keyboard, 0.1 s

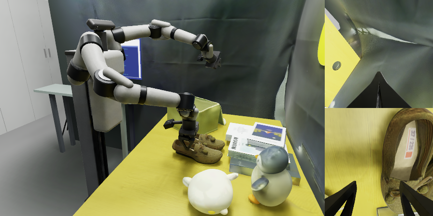R 117 460 794, 5 99 14, 34 -15 93, 57. L 351 185 1271, 65 51 56, 38 -86 33, 0. Base. Camera 567, 0 34 94, 100 0 0

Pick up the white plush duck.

R> a4 r1 s28 k1 e2 j1
